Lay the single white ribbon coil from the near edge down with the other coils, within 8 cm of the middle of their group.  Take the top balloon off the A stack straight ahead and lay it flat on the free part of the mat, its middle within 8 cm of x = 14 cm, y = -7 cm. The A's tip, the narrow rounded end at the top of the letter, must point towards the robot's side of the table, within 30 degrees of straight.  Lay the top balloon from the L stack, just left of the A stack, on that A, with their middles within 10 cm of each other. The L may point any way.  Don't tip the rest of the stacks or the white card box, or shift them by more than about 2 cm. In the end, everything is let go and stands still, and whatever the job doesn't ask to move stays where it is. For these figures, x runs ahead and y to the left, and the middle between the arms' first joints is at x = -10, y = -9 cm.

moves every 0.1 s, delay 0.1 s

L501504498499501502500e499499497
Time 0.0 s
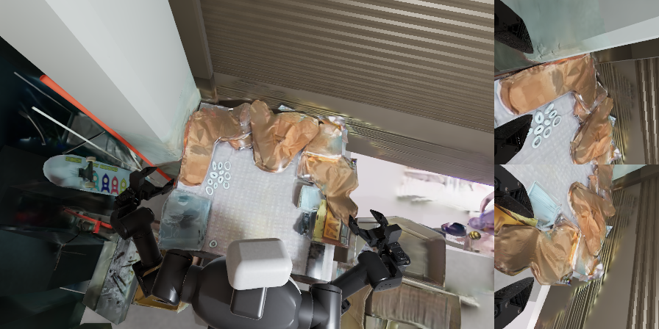C573 R620790282481557580597501523093e568784190 L405789326543559568584501446092e410780212

L505514491497504506500e497497489
L512527481495508511500e494494478
L519539470492512515500e491489467
L526548459490516518500e488484460
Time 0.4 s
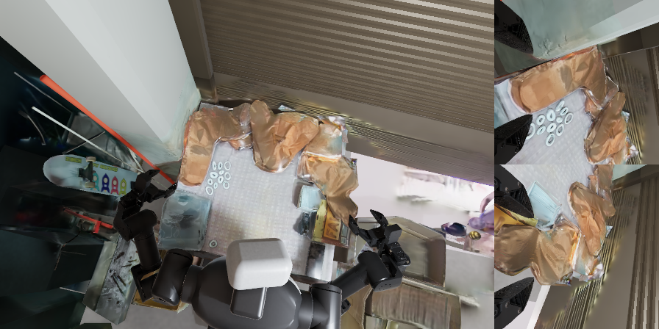C573 R620790282481557580597501523093e568784190 L408797321541567562579508440092e409778206

L533553447490520519500e487478454
L540555435489524517500e487472451
L545554423488526514500e486466452
L548547416488527510500e487462455
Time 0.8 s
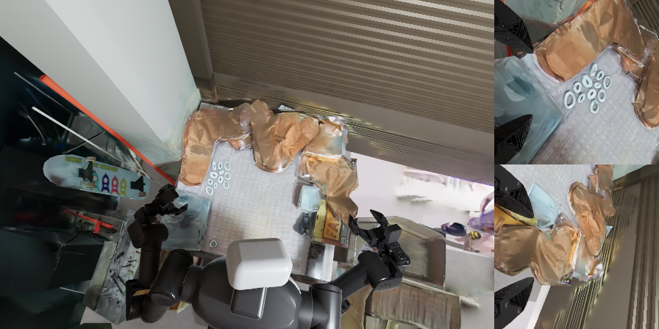C573 R620790282481557580597501523093e568784190 L421817299536584541555516418092e404768189

L550539410488527506500e488459459
L548529410490525503500e490458464
L545519415491521500500e492459469
L539510426492517499500e493464477
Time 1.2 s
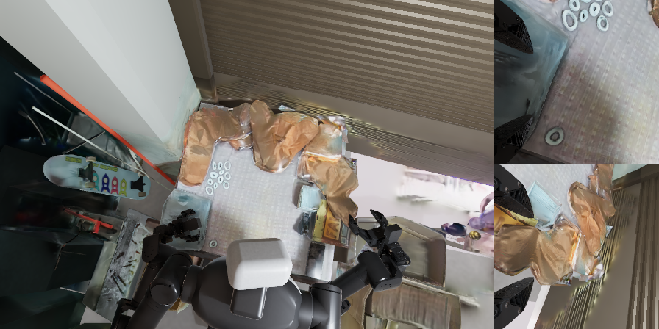C573 R620790282481557580597501523093e568784190 L438830269538591518524509403092e400755175

L530503443494513498500e495472485
L519500464496508498500e497483491
L507500485498503499500e499493497
L502500497
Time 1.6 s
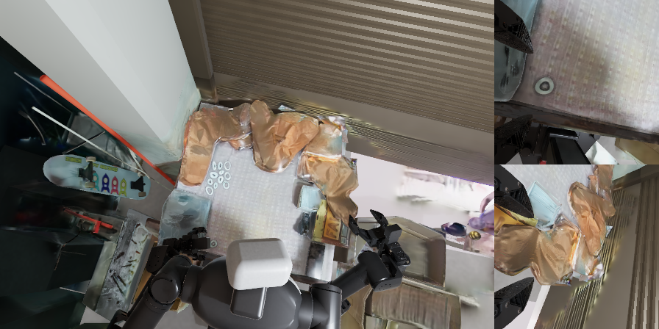C573 R620790282481557580597501523093e568784190 L450833246541591503506501400092e398743168

hold
hold
hold
L501502500500500500465
L502503500500500500465
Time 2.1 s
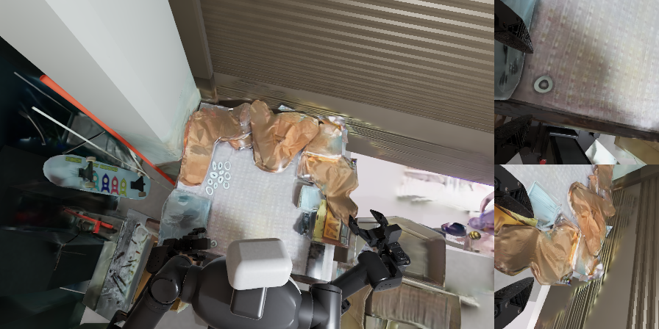C573 R620790282481557580597501523093e568784190 L450833245542591502505500400091e398743168

L503504500500500500470
L503505500500500500484
L502505500
L502504500
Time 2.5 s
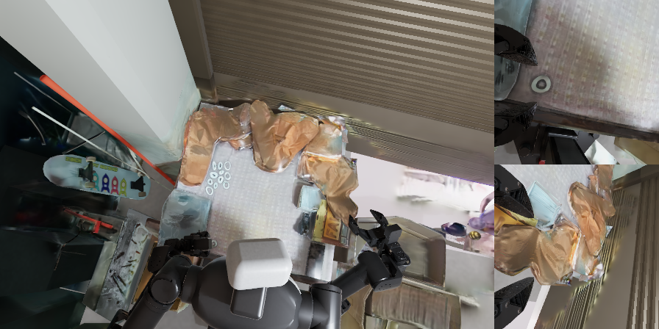C573 R620790282481557580597501523093e568784190 L451834245542591502505500400058e398744168

L502504500
L502504500
L502505500
L502505500
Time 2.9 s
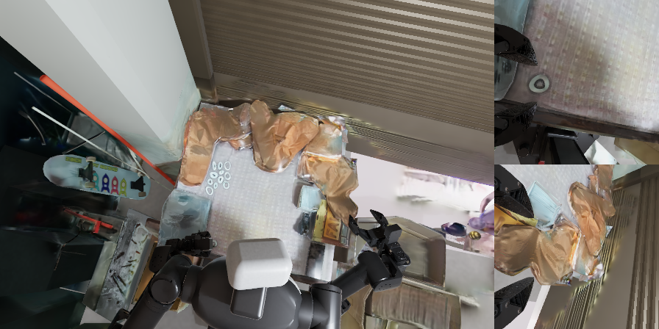C573 R620790282481557580597501523093e568784190 L452836245542591502505500400058e398745168

L502505500
L502504500
L502504500
L502504500
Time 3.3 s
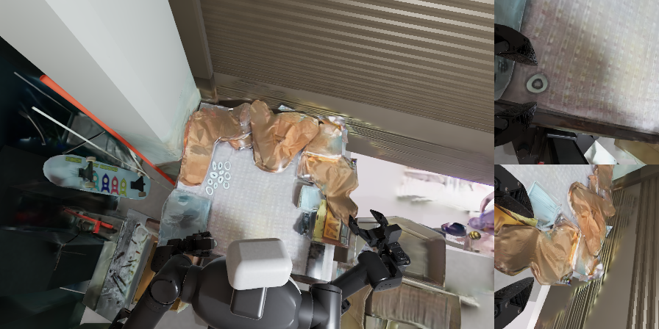C573 R620790282481557580597501523093e568784190 L453837245542591502505500400058e398746169

L502505500
L502505500
L502505500
L501504500
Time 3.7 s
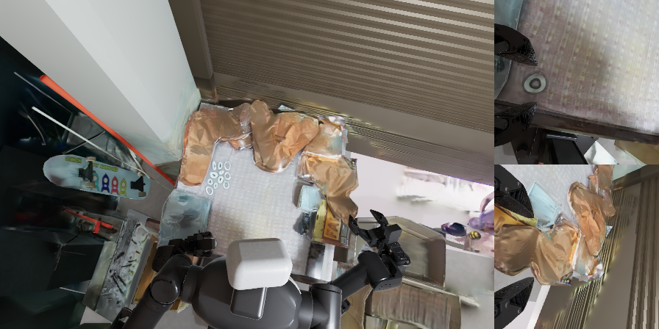C573 R620790282481557580597501523093e568784190 L454839245542591502505500400058e399747169

L500504500
L500505500
L501505500
L501505500
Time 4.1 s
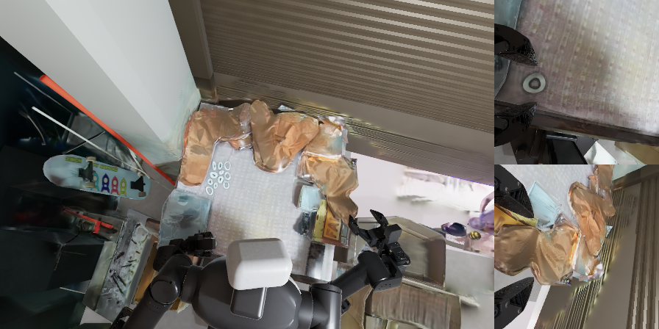C573 R620790282481557580597501523093e568784190 L454840245542591502505500400058e399748170

L500505500
L500505500
L500505500
L500505500
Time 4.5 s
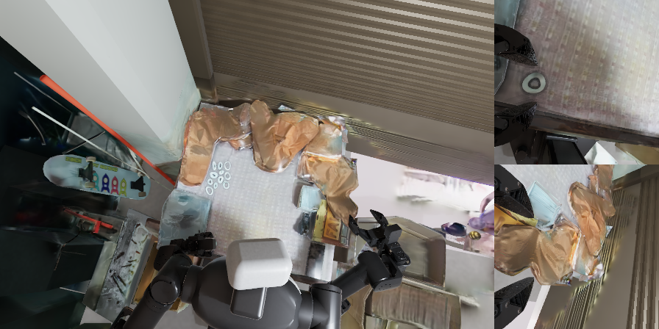C573 R620790282481557580597501523093e568784190 L454842245542591502505500400058e399749170

L500504500
L501504500
L501505500
L500505500
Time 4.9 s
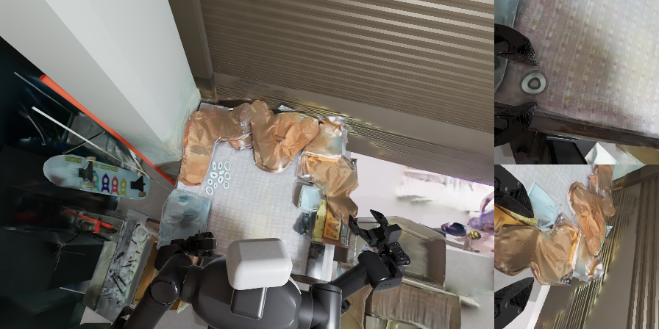C573 R620790282481557580597501523093e568784190 L454844245542591502505500400058e399749170

L500505500
L500500500
L500500500
hold
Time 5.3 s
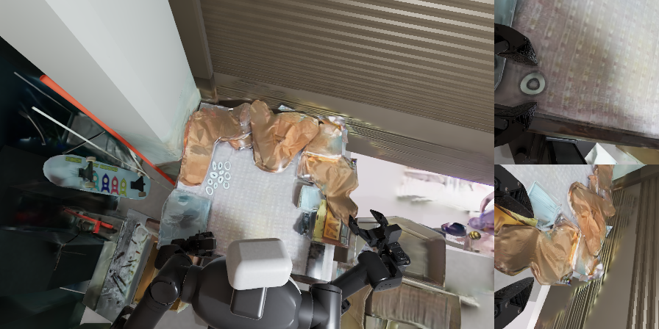C573 R620790282481557580597501523093e568784190 L455845245542591503505500400058e399750171

hold
L500498500500500500469
L500496500500500500469
L499497500500500500472
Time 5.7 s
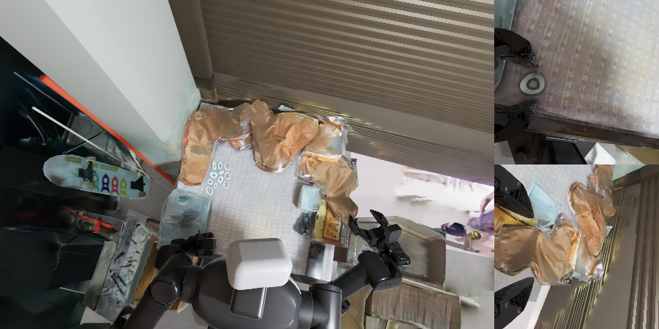C573 R620790282481557580597501523093e568784190 L455844245542591502505500400045e399750171

L498500500500500500487
L499500500500500500491
L499500500500500500491
L499500500500500500491
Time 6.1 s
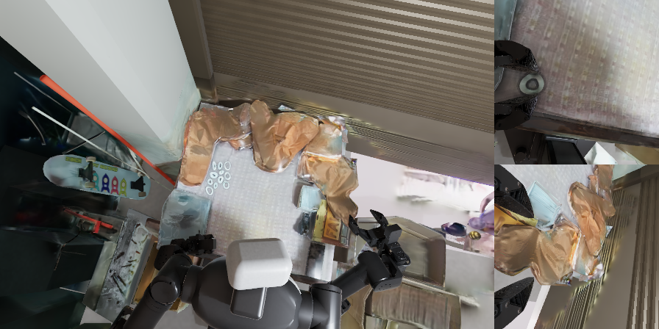C573 R620790282481557580597501523093e568784190 L455844245543590502505500400034e399749170

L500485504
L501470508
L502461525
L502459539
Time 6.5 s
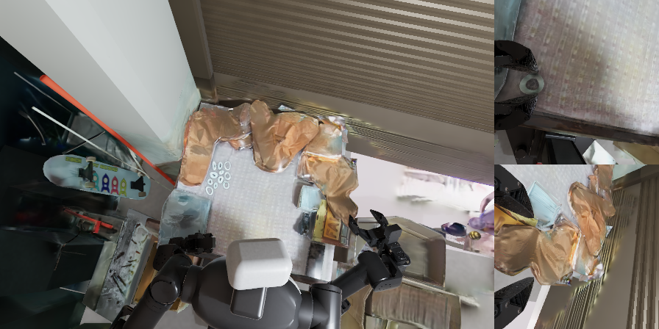C573 R620790282481557580597501523093e568784190 L455836247543590501505499400032e399750172

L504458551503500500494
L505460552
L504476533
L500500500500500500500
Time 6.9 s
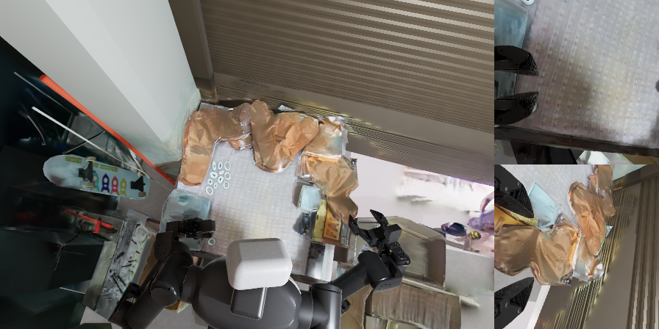C573 R620790282481557580597501523093e568784190 L455823262542591501505499400025e397760183

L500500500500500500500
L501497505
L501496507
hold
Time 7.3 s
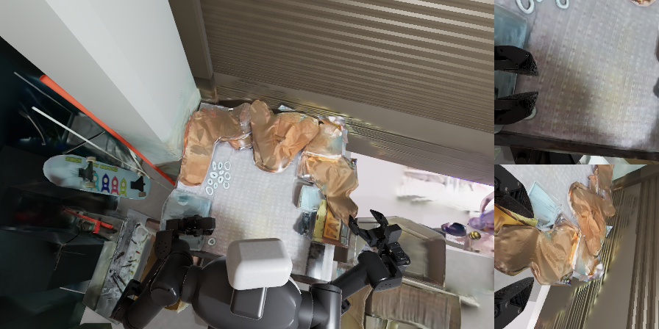C573 R620790282481557580597501523093e568784190 L456821265542591503505501400024e397761185

hold
hold
L500503496500499501535
L498507491500498502535
L499509487499498503528
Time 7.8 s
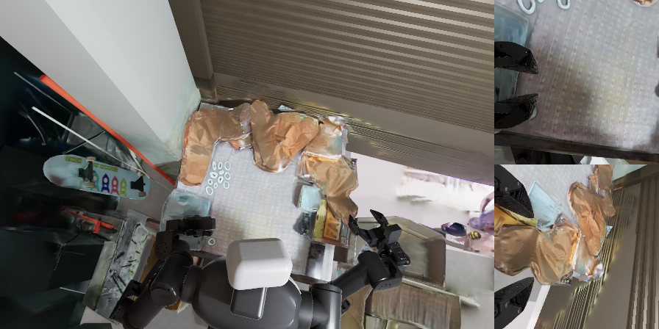C573 R620790282481557580597501523093e568784190 L455822265541591504506501400040e397761184

L499510487499498503511
L500510488499498502500
L498510487499498503500
L498510487499498503500
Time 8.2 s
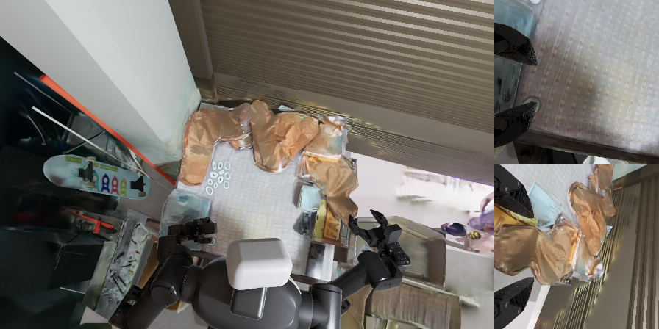C573 R620790282481557580597501523093e568784190 L454825260537593504509501400059e398758180

L500509487498498502500
L500506492
L499506493499499501500e509499491
L498507492500498502500e510498489
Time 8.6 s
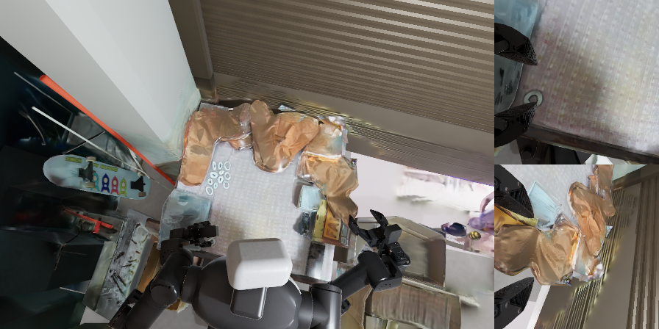C573 R620790282481557580597501523093e568784190 L454828257534594504511500401059e399757178

L499507491499498502500
L500507491499499502500
L499507492
L499506492499499501500
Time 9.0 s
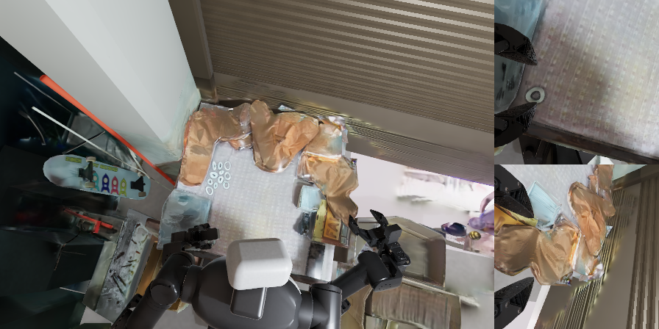C573 R620790282481557580597501523093e568784190 L453831254531595505513501401059e401756175

L499505494499498502500
L500505495
L501504494
L499504494499499501500
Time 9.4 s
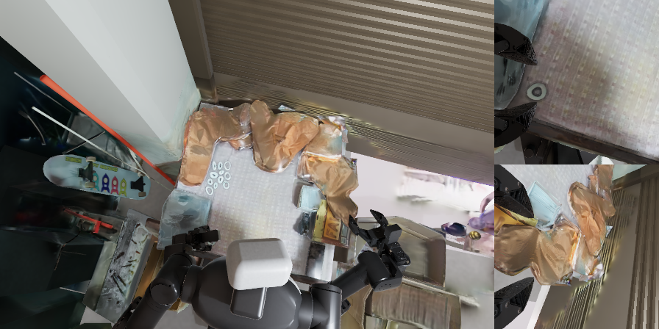C573 R620790282481557580597501523093e568784190 L452832252529596505515500401059e402755173

L499504495
L500504495
L500504495500499501500
L499504495
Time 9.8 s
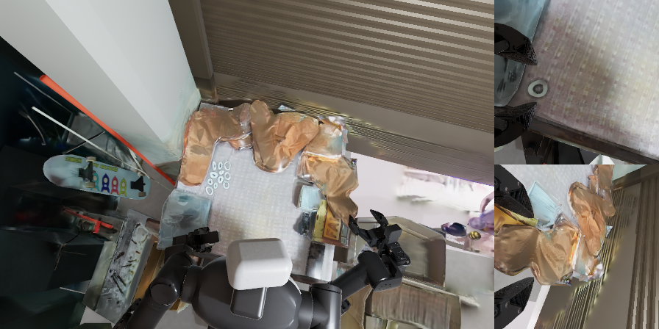C573 R620790282481557580597501523093e568784190 L452834250528596505516500401059e402754172

L500504495
L500504495499499501500
L499504496
L501504495499499501500
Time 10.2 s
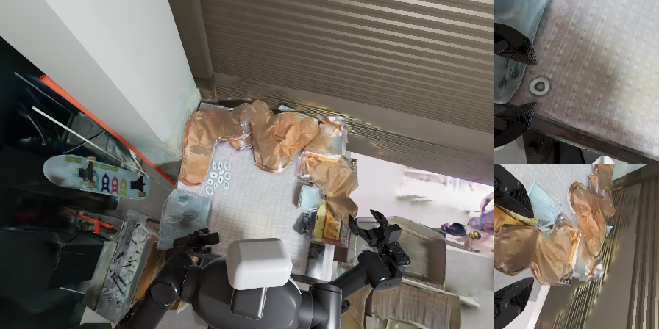C573 R620790282481557580597501523093e568784190 L451835249526596505517501401059e403754171

L500504496
L501502497
hold
hold
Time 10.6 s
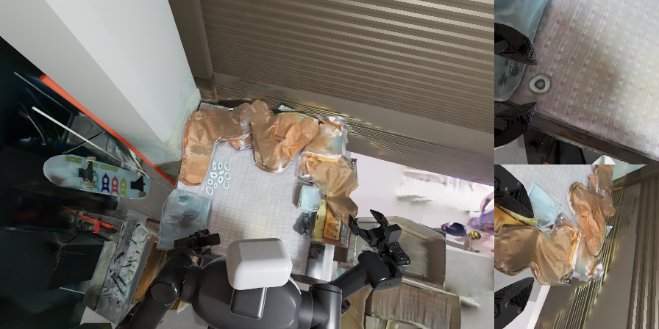C573 R620790282481557580597501523093e568784190 L451836248525597505517500402059e404754171

hold
L501503499500500500494
L501504499500500500494
L502505500500500500495
L502505500
L502505501
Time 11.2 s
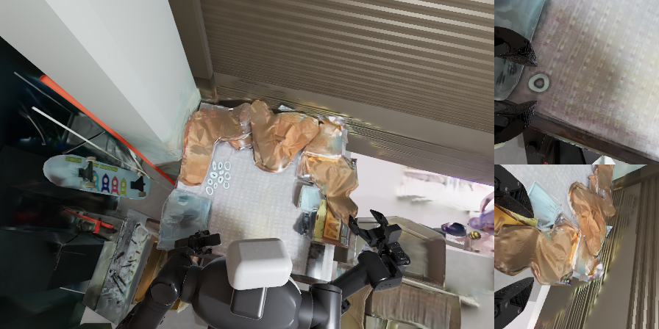C573 R620790282481557580597501523093e568784190 L452837248525597504518500402054e404754171

L502505501
L501503501e495501505
L501503501e494501505
L501504501
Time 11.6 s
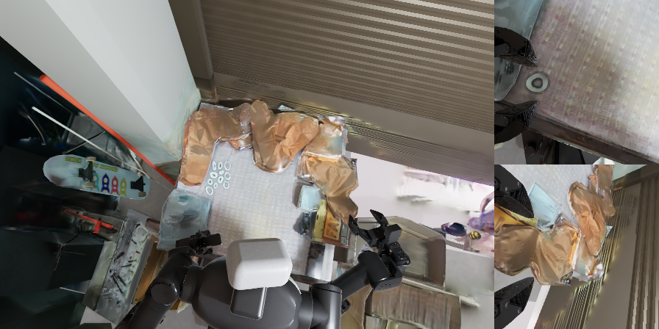C573 R620790282481557580597501523093e568784190 L452839248525597505518500402054e404754171

L502505500
L501505500
L502505501
L502505501
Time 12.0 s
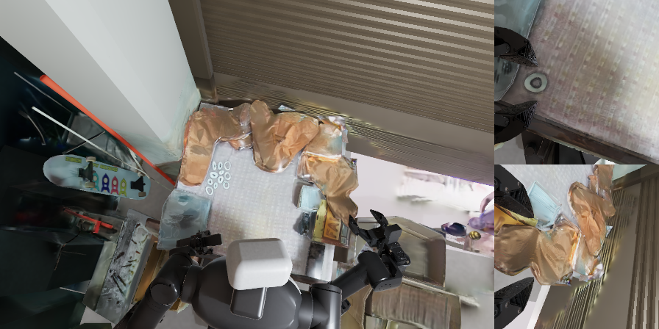C573 R620790282481557580597501523093e568784190 L453841247525597504518500402054e403755172

L502504501
L501504501
L501505501
L500504501
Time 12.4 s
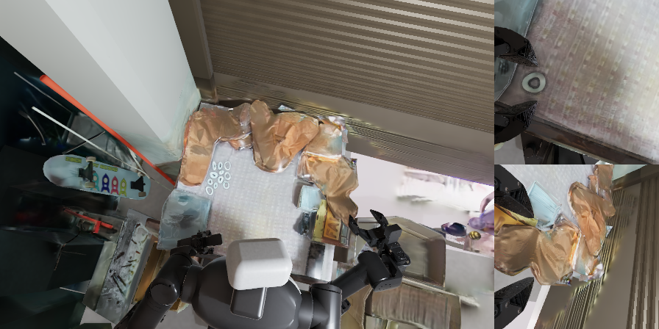C573 R620790282481557580597501523093e568784190 L453842248525597504518500402054e404756172

L500503500e496501504
L500504501e495501504
L500505501
L500503501
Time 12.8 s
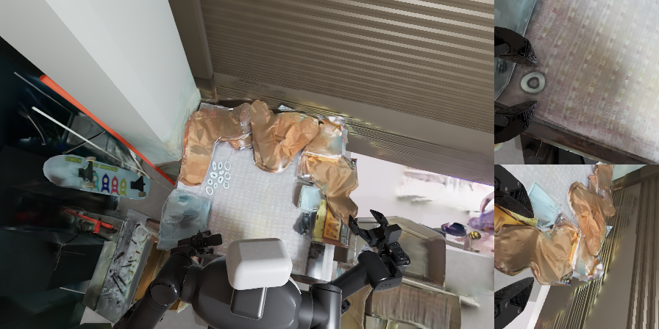C573 R620790282481557580597501523093e568784190 L453844248525597505518500402054e403756173

L500503501
L501504501
L500500500
L500500500
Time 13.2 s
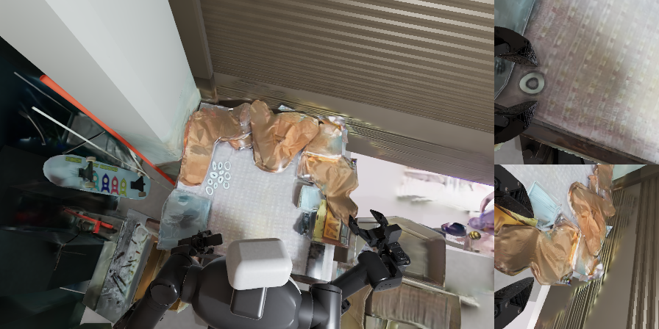C573 R620790282481557580597501523093e568784190 L453845248525597505518500402055e403756173

hold
hold
L500499500500500500473
L500497500500500500473
L499498500500500500475
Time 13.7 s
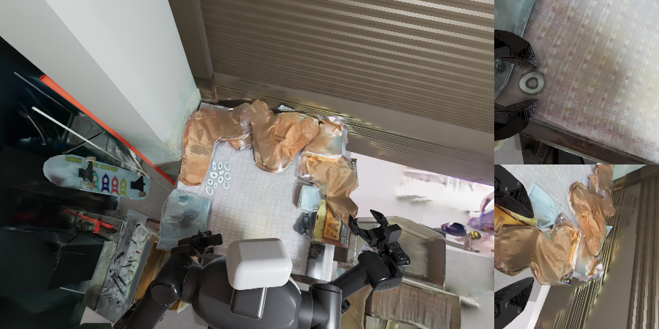C573 R620790282481557580597501523093e568784190 L453844248526597505518500402043e403756173

L499498500500500500488
L499499501500500500491
L499499501500500500491
L499499501500500500491
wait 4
L500500500500500500514
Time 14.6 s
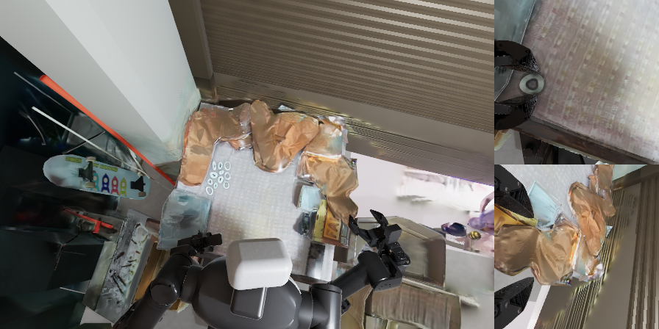C573 R620790282481557580597501523093e568784190 L453844248526597504517500402033e402756173

L500501500500500500506
L500502500
L500503500
L500504501
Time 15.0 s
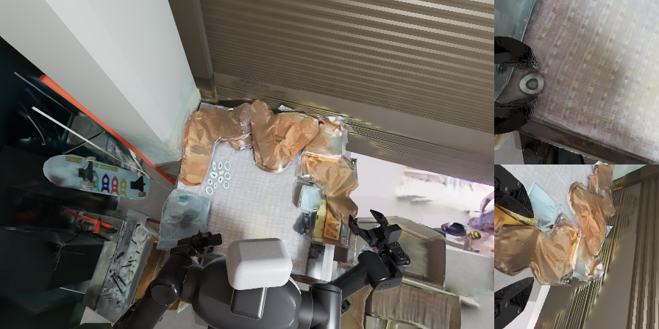C573 R620790282481557580597501523093e568784190 L453844248526597504518500402040e402756173

L500504501
L500500500
L500500500
hold
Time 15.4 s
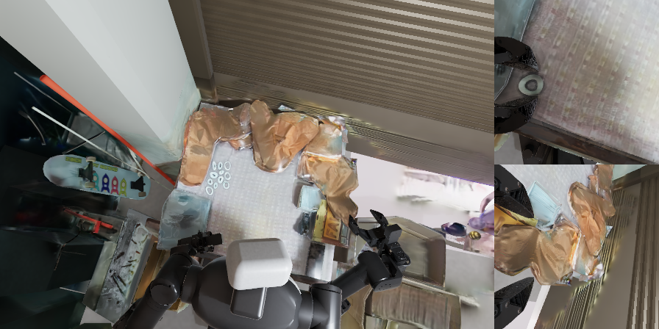C573 R620790282481557580597501523093e568784190 L453844248526597504517500402039e402756174

hold
L500501499500500500484
L500501499500500500484
L500501499500500500488
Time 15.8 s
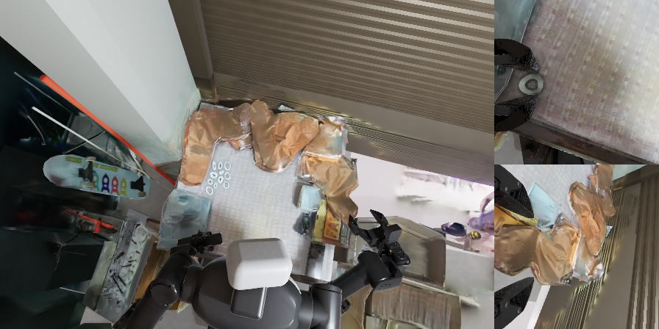C573 R620790282481557580597501523093e568784190 L453844248526597505517500402035e403756174

L500501499500500500491
L500501499500500500491
L500501499500500500491
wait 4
L500488502
L500476505
L503464522
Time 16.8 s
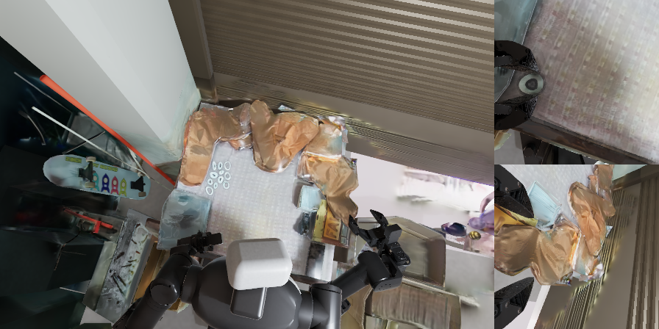C573 R620790282481557580597501523093e568784190 L453843248526597504518499402033e402756174

L505460536
L507459549
L507461551
L505476534
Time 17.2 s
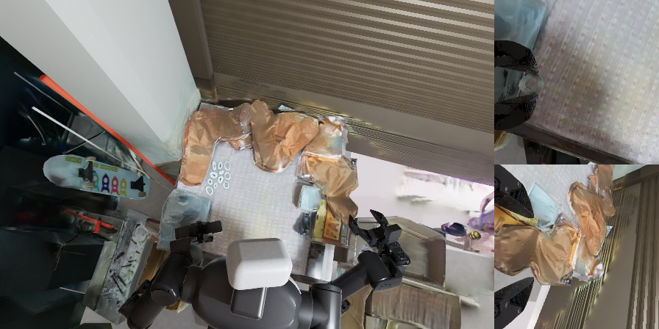C573 R620790282481557580597501523093e568784190 L454826261525597503518498402033e402765186

L502492515
hold
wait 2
L500503503e501502503
L501510512500501501490e504507511
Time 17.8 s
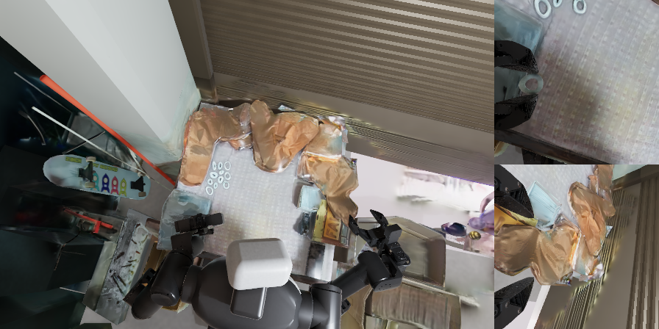C573 R620790282481557580597501523093e568784190 L455822267526596504517500402033e403771194

L502518526500502501490e508513521
L504523537500503501490e511518531
L504525548501503502490e514519539
L505524555501503502490e516518546
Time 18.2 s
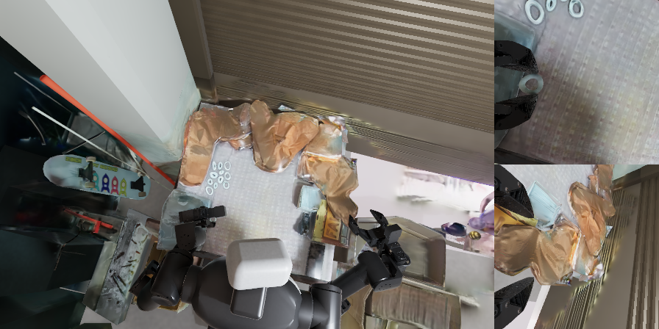C573 R620790282481557580597501523093e568784190 L456830278524597503514499401033e406775203

L507521558e517515549
L507516559501502500490e517511549
L508510556501502499490e516507546
L507505549501502499490e514503541
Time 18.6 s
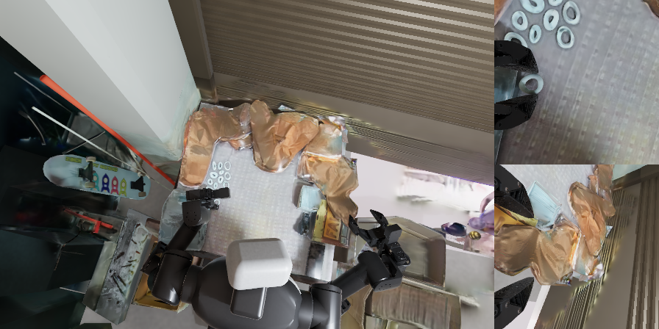C573 R620790282481557580597501523093e568784190 L458837297524597502511500401033e411781220

L506502538e511501532
L504500524500501499490e507500520
L503500510e503500508
L501500503
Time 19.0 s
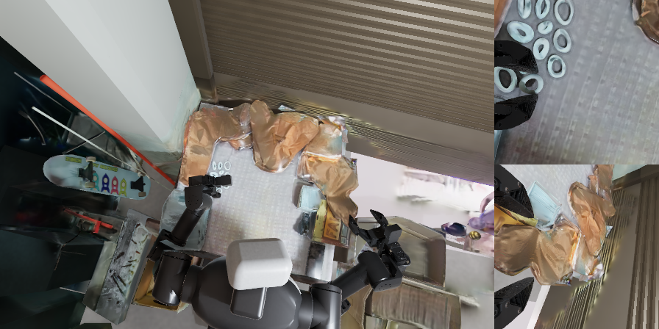C573 R620790282481557580597501523093e568784190 L460839312525597502508500400033e416781233

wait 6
L500501500
L501503500
L501505499
L501505498e491496503
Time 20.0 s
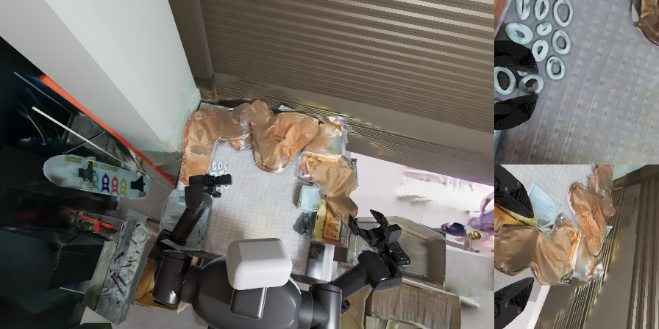C573 R620790282481557580597501523093e568784190 L461840313525597502508500400033e416781233

L501506498e489495504
L500504499
L501504499
L500505499
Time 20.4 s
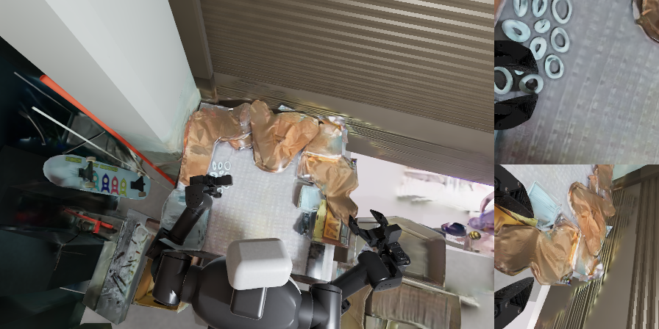C573 R620790282481557580597501523093e568784190 L461841313525597502508500400033e414780234

L500506499e493497503
L501504499e491496504
L498503500
L499504499
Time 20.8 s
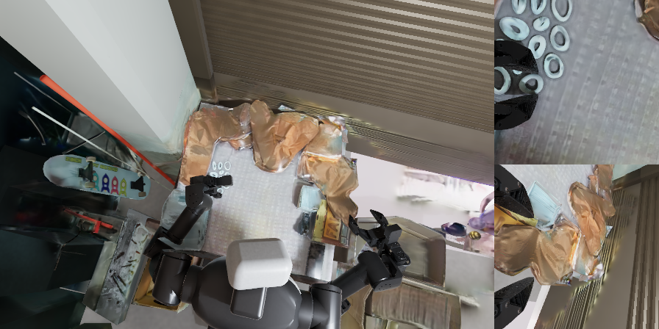C573 R620790282481557580597501523093e568784190 L462843313526597502509500400033e412780235

L500505499
L500506498
L501506498e494497502
L500500500
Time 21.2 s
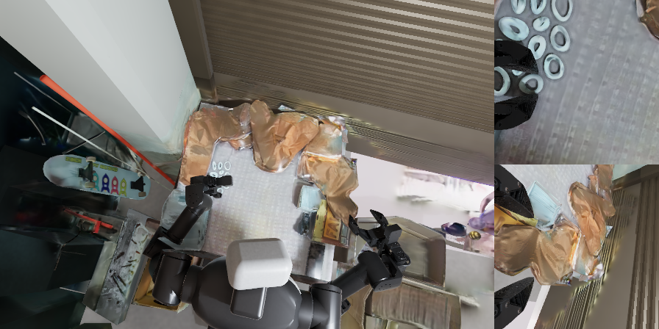C573 R620790282481557580597501523093e568784190 L461844314526597503509500400033e412779235

L500500500500500500490
hold
hold
L500500501
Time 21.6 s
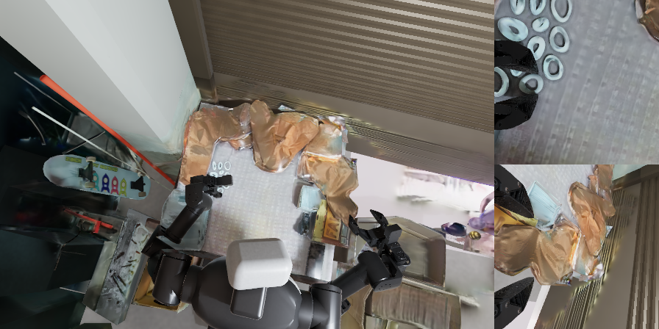C573 R620790282481557580597501523093e568784190 L462844314526597503509500400033e411779236

L501500503
L501500504
L501500504
L501500504
L502500505
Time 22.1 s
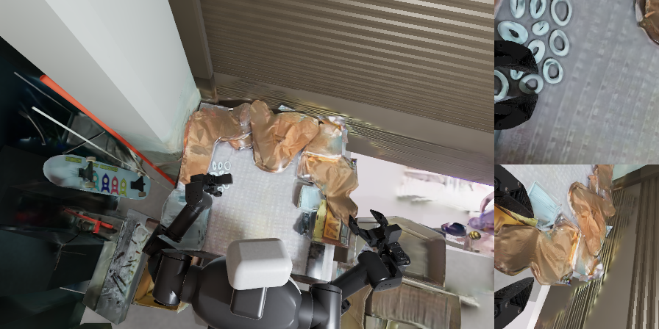C573 R620790282481557580597501523093e568784190 L462844315526597503509500400033e411779238

L502500504
L502500503e496496507
Le495496506
L498500502
